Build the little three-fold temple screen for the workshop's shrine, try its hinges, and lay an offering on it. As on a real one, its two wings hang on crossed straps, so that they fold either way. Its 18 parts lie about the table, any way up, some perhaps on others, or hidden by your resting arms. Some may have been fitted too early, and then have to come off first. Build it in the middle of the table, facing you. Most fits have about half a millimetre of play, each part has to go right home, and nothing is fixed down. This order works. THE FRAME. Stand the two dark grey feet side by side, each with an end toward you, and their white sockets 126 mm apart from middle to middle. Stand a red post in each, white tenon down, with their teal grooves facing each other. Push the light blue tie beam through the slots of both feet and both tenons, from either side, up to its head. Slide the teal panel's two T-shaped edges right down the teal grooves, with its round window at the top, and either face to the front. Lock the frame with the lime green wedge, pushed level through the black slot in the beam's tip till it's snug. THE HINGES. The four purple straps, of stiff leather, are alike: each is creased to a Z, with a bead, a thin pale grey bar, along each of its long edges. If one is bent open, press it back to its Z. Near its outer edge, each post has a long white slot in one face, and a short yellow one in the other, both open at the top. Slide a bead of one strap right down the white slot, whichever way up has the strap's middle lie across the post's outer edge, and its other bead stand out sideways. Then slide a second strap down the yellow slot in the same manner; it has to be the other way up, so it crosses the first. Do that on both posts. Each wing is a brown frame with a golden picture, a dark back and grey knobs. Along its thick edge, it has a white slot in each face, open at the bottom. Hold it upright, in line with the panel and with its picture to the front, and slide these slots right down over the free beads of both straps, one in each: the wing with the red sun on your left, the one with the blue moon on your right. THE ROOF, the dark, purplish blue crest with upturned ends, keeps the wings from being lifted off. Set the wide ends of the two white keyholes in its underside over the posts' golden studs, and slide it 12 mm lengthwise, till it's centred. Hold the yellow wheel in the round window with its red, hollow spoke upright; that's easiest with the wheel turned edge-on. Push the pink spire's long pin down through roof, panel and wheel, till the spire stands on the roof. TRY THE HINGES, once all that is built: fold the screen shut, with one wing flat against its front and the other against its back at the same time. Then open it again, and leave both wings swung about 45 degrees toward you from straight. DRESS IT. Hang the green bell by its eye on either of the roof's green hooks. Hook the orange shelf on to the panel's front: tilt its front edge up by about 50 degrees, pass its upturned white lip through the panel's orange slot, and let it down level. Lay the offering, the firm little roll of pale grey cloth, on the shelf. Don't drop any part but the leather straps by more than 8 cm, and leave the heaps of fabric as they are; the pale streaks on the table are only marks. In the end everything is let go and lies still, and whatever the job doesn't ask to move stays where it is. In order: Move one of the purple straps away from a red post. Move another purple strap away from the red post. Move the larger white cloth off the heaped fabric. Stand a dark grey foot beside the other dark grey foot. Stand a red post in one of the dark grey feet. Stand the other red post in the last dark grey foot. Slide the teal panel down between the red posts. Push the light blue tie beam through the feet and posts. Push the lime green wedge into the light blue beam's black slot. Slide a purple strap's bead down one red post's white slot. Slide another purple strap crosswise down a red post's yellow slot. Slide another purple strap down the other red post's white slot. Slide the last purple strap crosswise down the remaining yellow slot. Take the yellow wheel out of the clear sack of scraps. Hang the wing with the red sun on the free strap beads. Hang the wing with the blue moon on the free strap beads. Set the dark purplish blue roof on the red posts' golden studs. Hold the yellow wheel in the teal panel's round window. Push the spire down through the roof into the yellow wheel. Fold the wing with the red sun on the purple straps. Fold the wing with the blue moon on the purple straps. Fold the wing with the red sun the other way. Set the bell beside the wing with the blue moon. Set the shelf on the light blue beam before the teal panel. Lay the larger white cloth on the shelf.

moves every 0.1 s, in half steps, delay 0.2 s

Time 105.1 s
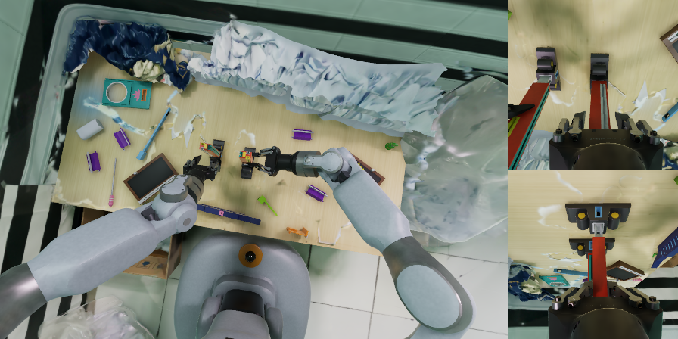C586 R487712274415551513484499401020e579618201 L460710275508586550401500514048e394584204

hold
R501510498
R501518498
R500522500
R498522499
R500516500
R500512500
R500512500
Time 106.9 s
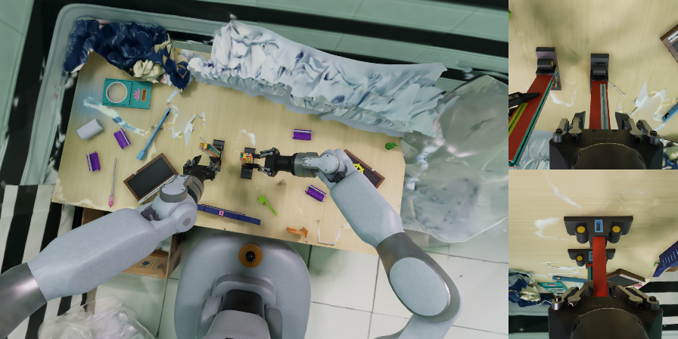C586 R487719274415551513485499401020e578624202 L460710275508586550401500514048e394584204

R501502503
R502502505
R504500506
R505500509
R505500509
R505500509
R503500508
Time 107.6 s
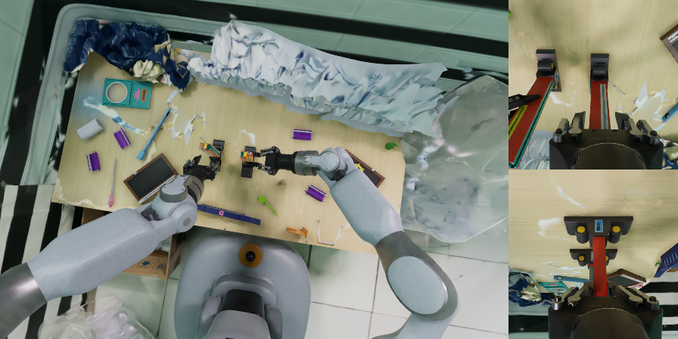C586 R488719275415551513485499401020e578624202 L460710275508586550401500514048e394584204

R503498508
R502500505
hold
hold
hold
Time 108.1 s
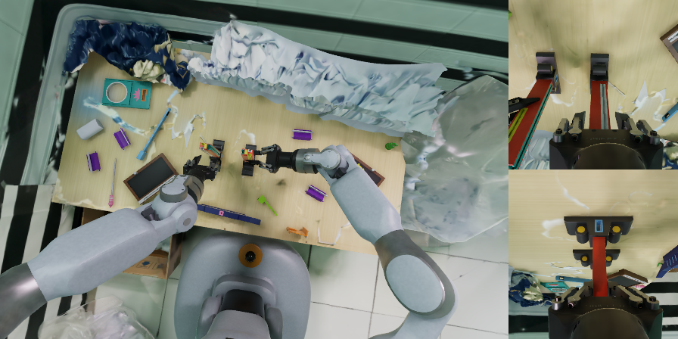C586 R488719277415551513485499401020e577625202 L460710275508586550401500514048e394584204

hold
R500500500500500500515
R500500500500500500515
R503500499500500500513
R503498499
R523486496
R543474494
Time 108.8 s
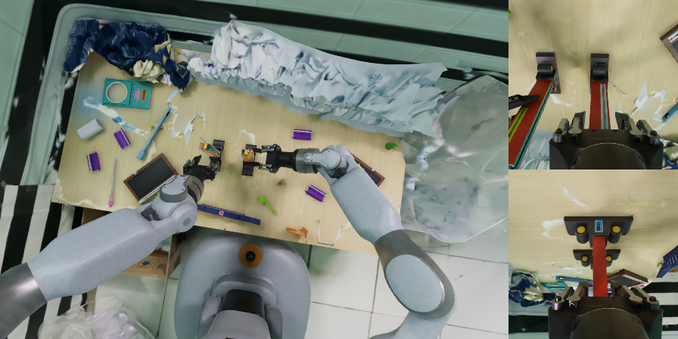C586 R488719277415551513485499401034e579624201 L460710275508586550401500514048e394584204

R554468494
R551468493
R530480495
R509492499
R499498497
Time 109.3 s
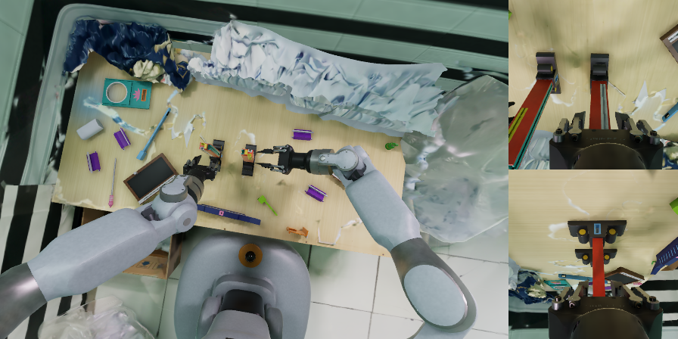C586 R499713276415551513484499401034e583621198 L460710275508586550401500514048e394584204

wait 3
L497478497500498500500e490494487
L490420481498492499500e462476454
L491352458497492497500e434462413
L499308435e416462384
L499306418505504498500e415478379
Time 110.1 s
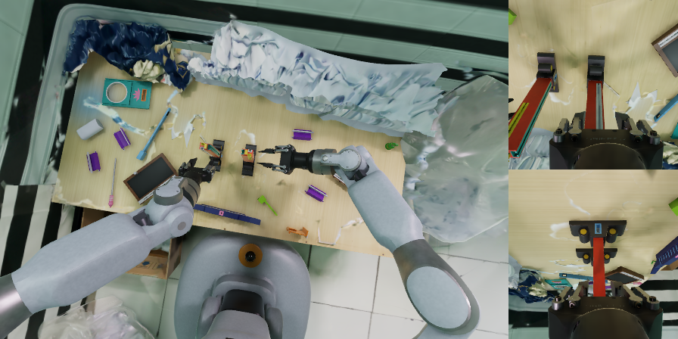C586 R499713275415551513485499401034e584621198 L457695269505588547400501509048e388581196

L499338418507510499500e428494395
L501396444507510499500e453502429
L503456477504506500500e482502471
L502490494
hold
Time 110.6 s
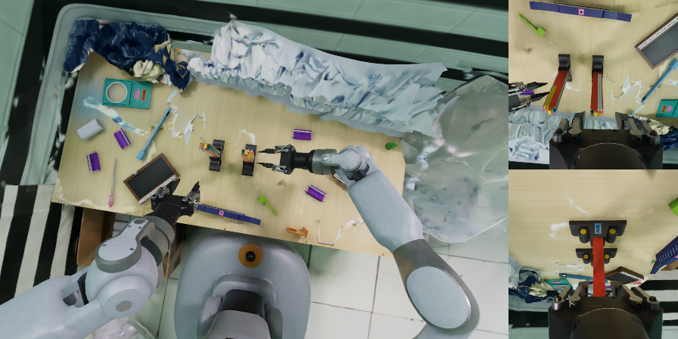C586 R499713275415551513485499401034e584621198 L456663254508587549401501514048e373578175

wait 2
L500502506501498498500e501500503
L499514523498494495500e505502513
L497530549494488489500e511504526
L491548576492482484500e516506539
L478564601492478482500e522510548
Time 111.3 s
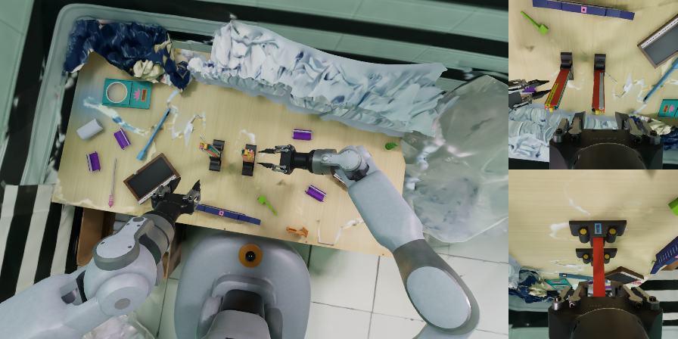C586 R499713275415551513485499401034e584621198 L457665258510587548401506511048e374579178

L459582622495474481500e526516558
L438600637498472484500e527524565
L411616645501470487500e531534573
L385626650506472491500e534540574
L357632645509476499500e536548575
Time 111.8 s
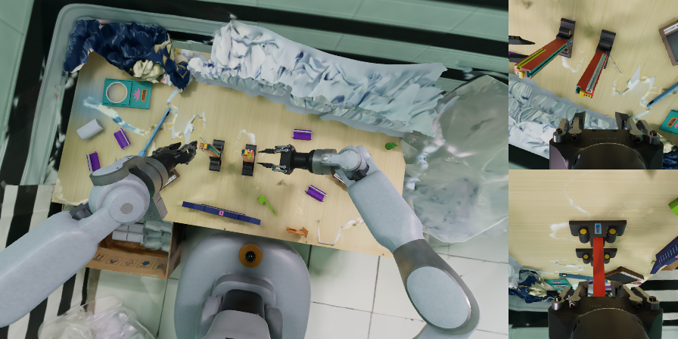C586 R499713275415551513485499401034e584621198 L448686289516586549403524490048e380584192

L340634633512480507500e536558575
L333626618516488513500e536566571
L335616599518496518500e536570564
L344602581517504522500e534574559
L366588564516514524500e533576552
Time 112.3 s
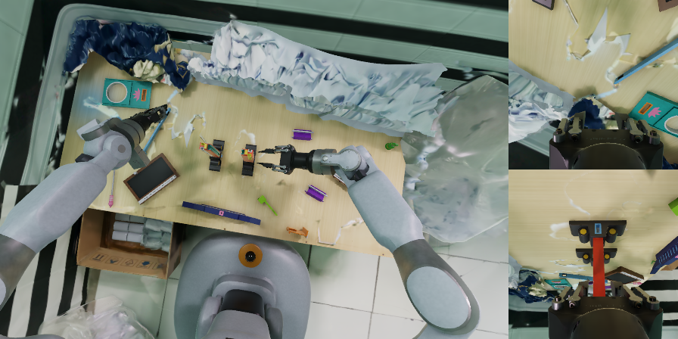C586 R499713275415551513485499401034e584621198 L412717322506578562404522481048e389598209

L389572550514518523500e530574543
L415564534511522522500e527570535
L439552527507524520500e524564527
L458542518504522517500e518554520
L476528512504516512500e514538512
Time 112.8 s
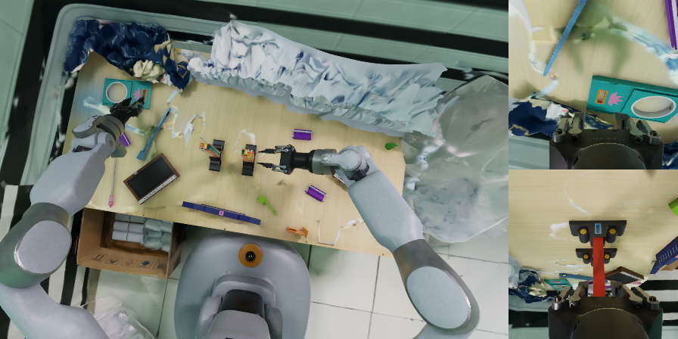C586 R499713275415551513485499401034e584621198 L388735334505572570400506501048e396615219

L485516505501510509500e508522507
L495506502500506504500e505508504
hold
hold
hold
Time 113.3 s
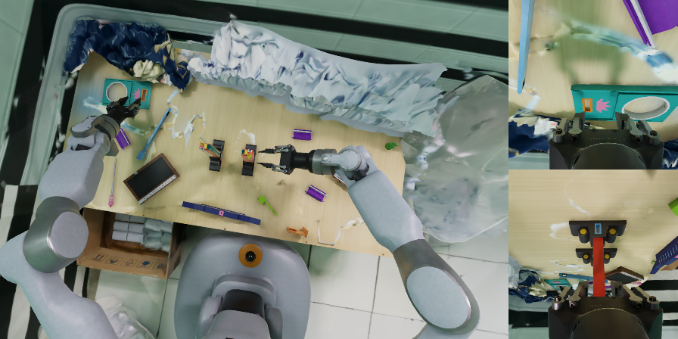C586 R499713275415551513485499401034e584621198 L384739336507571570400500509048e398621222

hold
L502504505500500500540
L501508507500500500540
L504512510500500500540
L503514514500500500524
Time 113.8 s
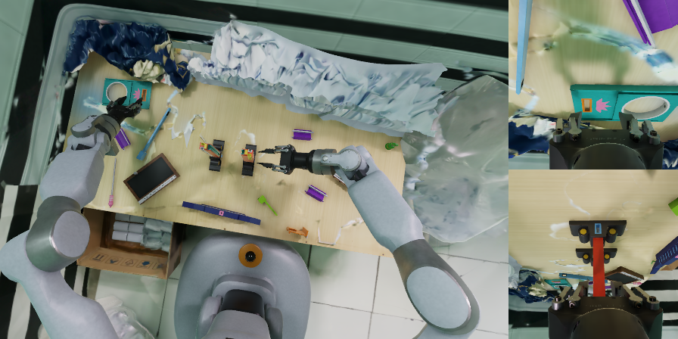C586 R499713275415551513485499401034e584621198 L384740336506571570400500509078e399623222

L504516517500500500512
L501516518
L504516517
L504516517
L503514514
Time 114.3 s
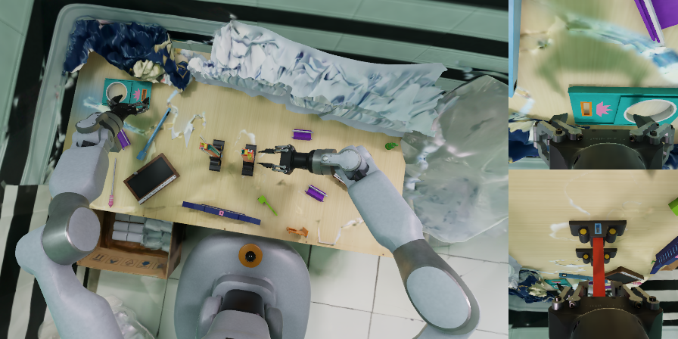C586 R499713275415551513485499401034e584621198 L384744340506571570400500509102e400629223

L502510512
L502508512
L503504508
L502504505
L502506505
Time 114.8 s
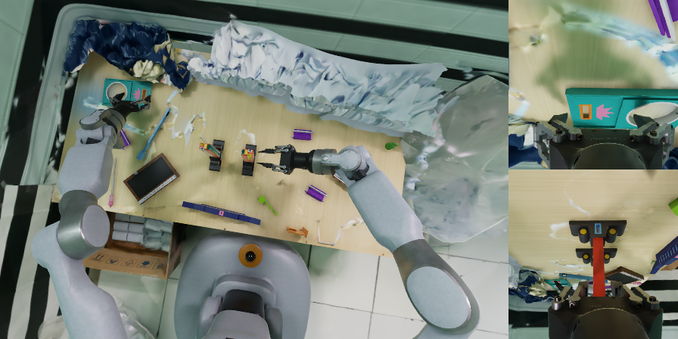C586 R499713275415551513485499401034e584621198 L385746343506571570400500509102e402635224

L502508505
L503508508
L501504507
L503502503500500500460
L502500501500500500460
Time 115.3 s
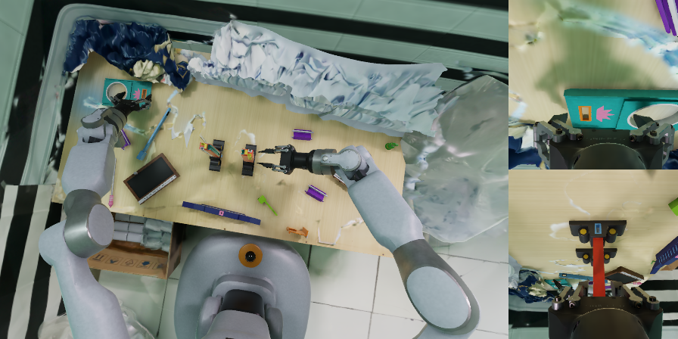C586 R499713275415551513485499401034e584621198 L385748344506571570400500509102e402638224

L502500501500500500460
L500500500500500500460
L500500500500500500460
hold
hold
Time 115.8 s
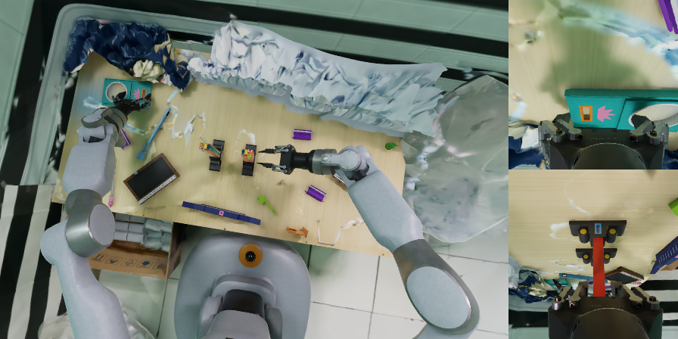C586 R499713275415551513485499401034e584621198 L385748345506571570400499509093e402636224

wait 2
L498496480
L492492460
L496474451
L505458450
L527432449
L538420440
L548414442
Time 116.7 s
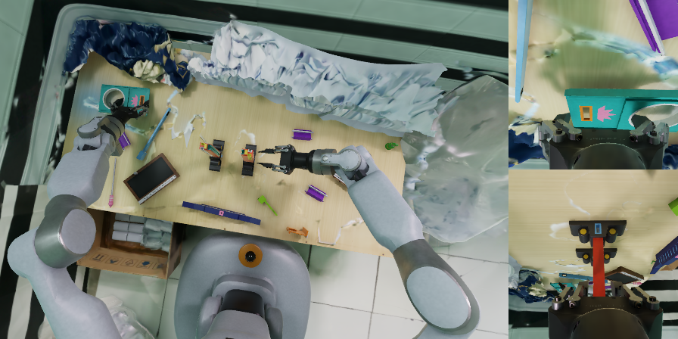C586 R499713275415551513485499401034e584621198 L386739334506571571400499509093e399620221

L549416442
L531450465
L512484487
L496502494
hold
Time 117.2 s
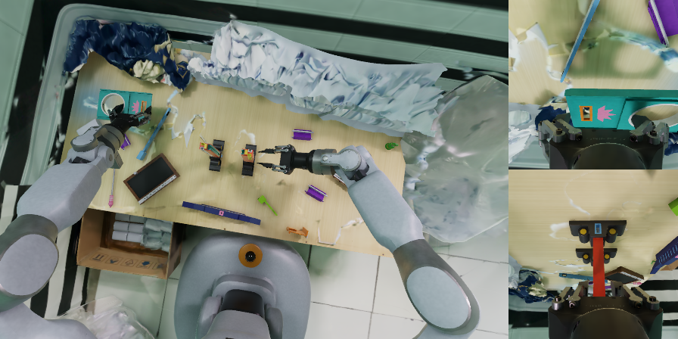C586 R499713275415551513485499401034e584621198 L395724324506571570400500509093e399599215

hold
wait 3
L485480490499498502490e478482480
L468442467497496507490e439454443
L472426467497496507490e431450431
L501452487e464474462
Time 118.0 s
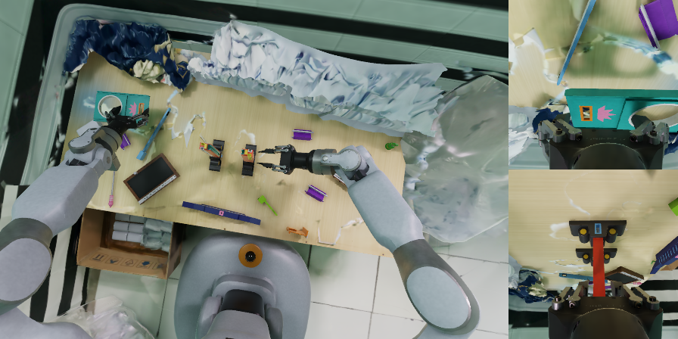C586 R499713275415551513485499401034e584621198 L390720320502572569400495508093e395597213

L512486498
L505502498
hold
hold
L506498500502502501490e498500499
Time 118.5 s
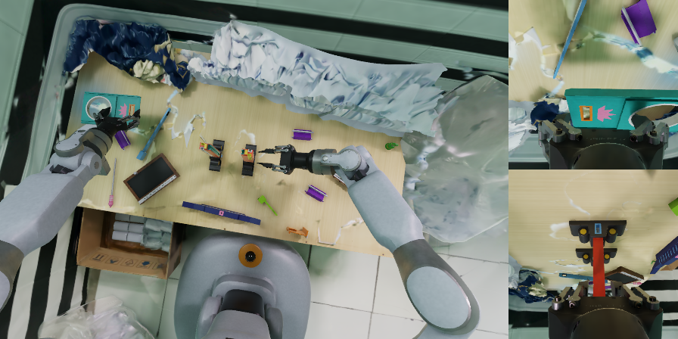C586 R499713275415551513485499401034e584621198 L390714318501572569400495507093e388591205

L517490500504506502490e498496495
L533476503504514502490e497488490
L550462503506520502490e497482486
L566450503509526504490e497476481
L583440497511534505490e495472476
L594432491512538507490e494470472
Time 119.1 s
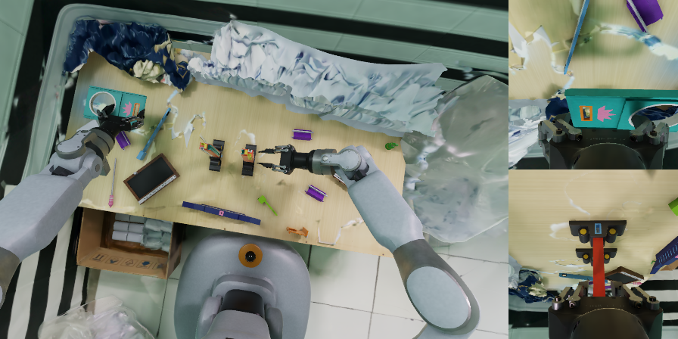C586 R499713275415551513485499401034e584621198 L399707319509569572403491522093e388588203

L604424482514542508490e494466467
L617420472516548509490e494464463
L620416460517550511490e492464460
L623416447519554512490e490464455
L624416434518556514490e491466453
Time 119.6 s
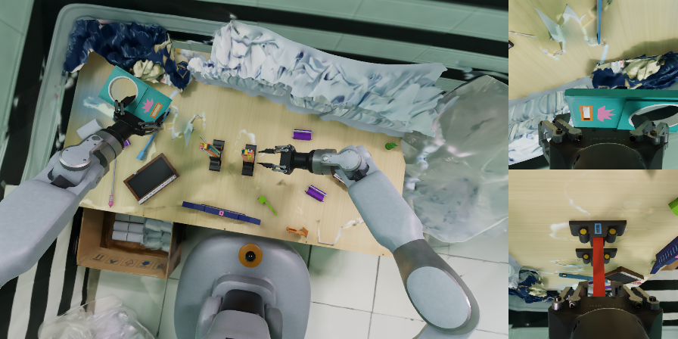C586 R499713275415551513485499401034e584621198 L426689313533562571421476557093e386580194

L617424420519556516490e490468451
L614426410521558517490e491468449
L602436399520558521490e490472446
L591444392521558524490e490474446
L579452390521556524490e490476446
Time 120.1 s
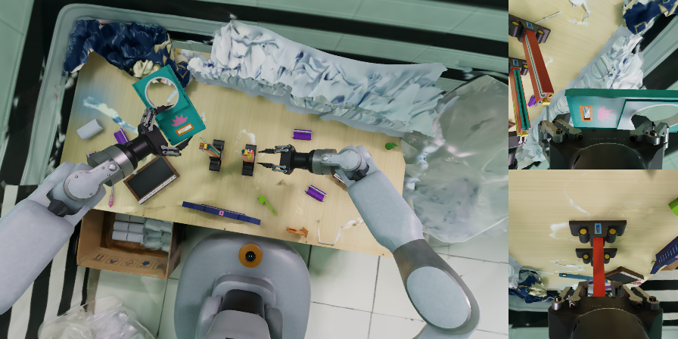C586 R499713275415551513485499401034e584621198 L455671292557559557467453582093e384572182

L564464390521552524490e490480446
L549474395522550526490e489482448
L536482400520546525490e490486451
L526486409518542525490e491488453
L515492420518538525490e491490458
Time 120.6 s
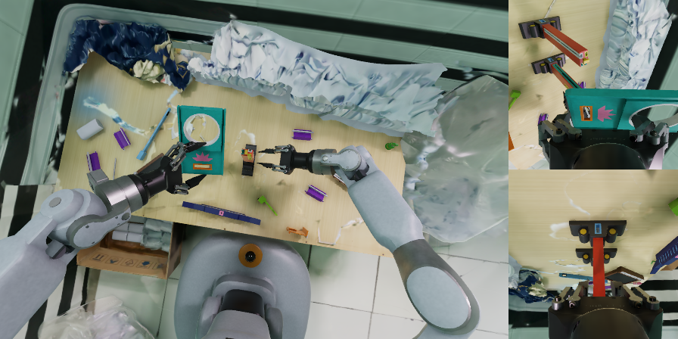C586 R499713275415551513485499401034e584621198 L469663266565565538520436574093e381567169

L508496432517532522490e494494463
L504500443514526519490e494496467
L501500455510522517490e495496474
L499500470508516512490e496498483
L500498485504508506490e498498488
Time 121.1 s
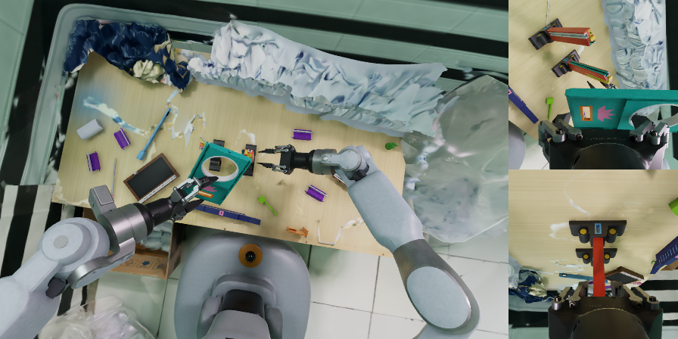C586 R499713275415551513485499401034e584621198 L471662249560574530552435555093e380565160

L501500492e500500496
hold
hold
hold
hold
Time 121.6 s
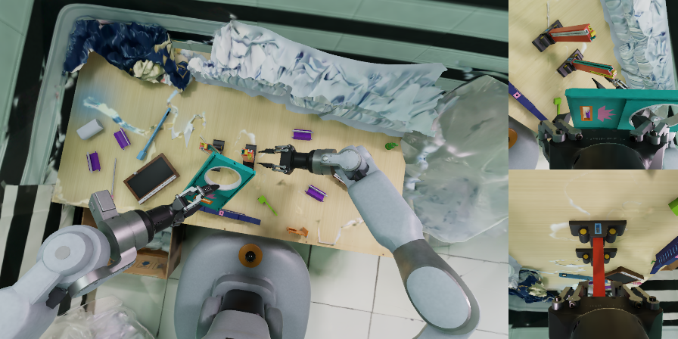C586 R499713275415551513485499401034e585620197 L471662248559575529556435552093e379565159

R503494499e503498497
R508478497493504501500e513490490
R515452495485508505500e523482481
R518422492480508507500e534476470
R521396485475508509500e539470462
R518368477472508515500e545466453
R516346466471506518500e548466446
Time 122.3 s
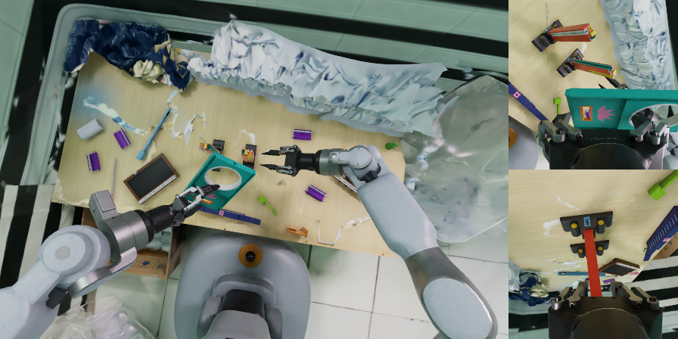C586 R503700272414550509480482404034e590616192 L471662247560575529556435552093e379565159

R514328454469504522500e548468440
R512316444471500525500e546470439
R512312438472496525500e542474439
R514318434476496527500e538480440
R514332434479494526500e533484444
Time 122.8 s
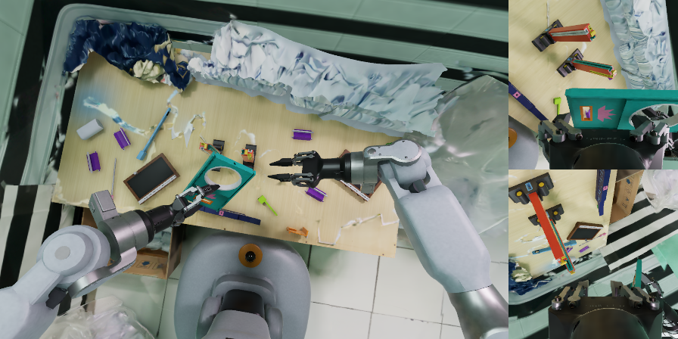C586 R507658259406533497485450415034e601609178 L471662247559575529556435552093e379565159

R515360437483492521500e526488452
R511392453490494515500e519492464
R508436471494496509500e512496477
R503472488e506498491
R501492498
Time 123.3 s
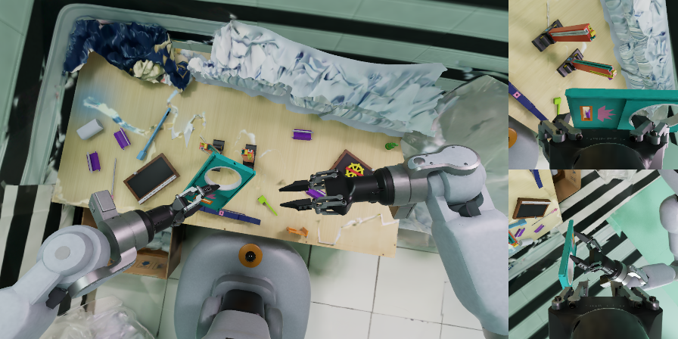C586 R510626245402516489498437423034e607606168 L471662247559575529556435552093e379565159

hold
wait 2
R482512527e488506525
R435544581e452526586
R388576616e418550628
R397570594e424554607
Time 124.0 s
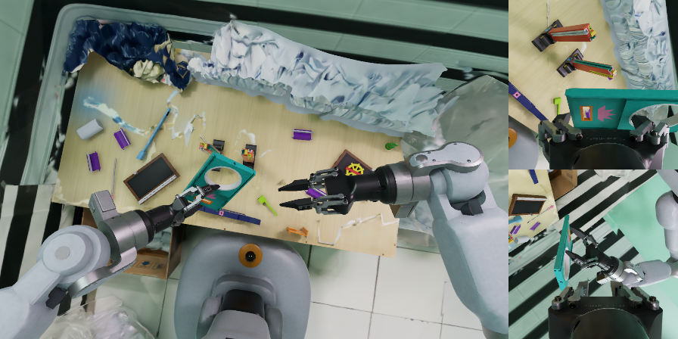C586 R505628252402516489499437422034e604608173 L471662247559575529556435552093e379565159

R451536545e463532548
R493508517
R502500505
hold
hold
